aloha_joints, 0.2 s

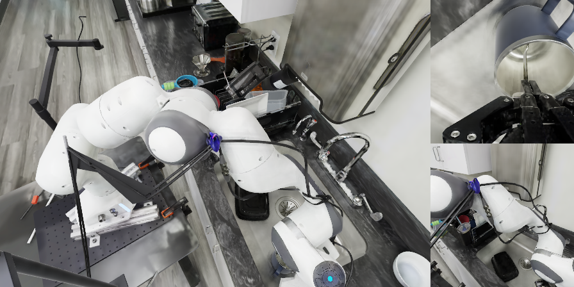R joints -31 55 -26 -93 57 127 -135, 446 -477 -34, 26 25 -93, -69 72 0, 4. Camera 120 -489 841, 32 51 -80, 85 -53 0
[-0.532, 0.966, -0.458, -1.616, 0.997, 2.216, -2.351, 0.04]

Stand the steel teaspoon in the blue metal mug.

[-0.532, 0.966, -0.458, -1.616, 0.997, 2.216, -2.351, 0.46]
